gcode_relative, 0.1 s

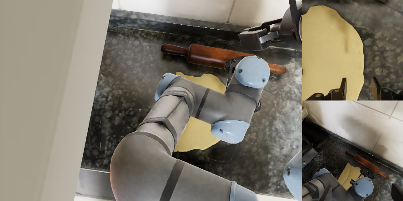R 378 -317 618, 48 -1 -88, -2 -100 0, 88. L 385 -346 51, 0 0 -100, -50 -86 0, 41. Camera 118 12 1336, 29 -12 -95, -39 -92 0

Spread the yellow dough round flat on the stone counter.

T2 G91 G1 X2.3 Y3.8 Z0.1 A0.0 B0.0 C0.0 S49.5
